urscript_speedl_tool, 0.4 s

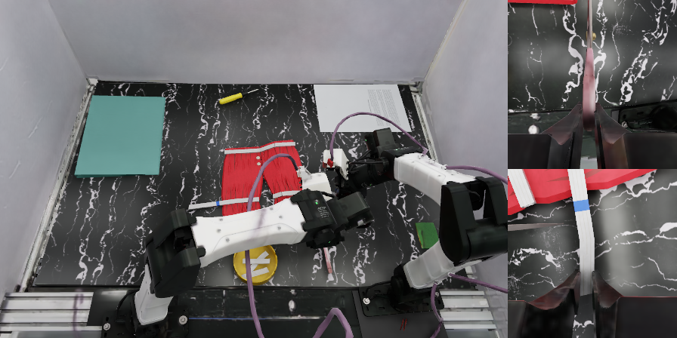R 248 898 480, -65 75 10, 17 1 99, 12. L 175 807 321, 18 87 46, 97 -25 8, 9. Camera 945, 2 85 53, 100 -2 0

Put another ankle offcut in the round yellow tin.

speedl(in_tool([-0.002, 0.000, -0.001, -0.01, -0.02, 0.01]), a=5) # right
rq_move(255) # right
speedl(in_tool([0.004, 0.002, 0.004, -0.01, 0.03, 0.00]), a=5) # left
rq_move(255) # left
